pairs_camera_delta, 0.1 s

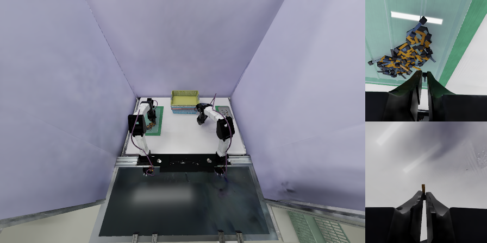R 175 22 1020, 12 39 91, 80 50 -32, 6. L -296 -4 1047, -3 43 90, 98 -14 11, 6. Camera 954, 1 -52 -85

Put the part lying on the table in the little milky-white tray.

R: position x=+42 y=-16 z=+8 rotation rx=+2.1 ry=-0.1 rz=-4.0 grip=-5 | L: position x=+39 y=+14 z=-16 rotation rx=+1.1 ry=+1.8 rz=+3.0 grip=-4
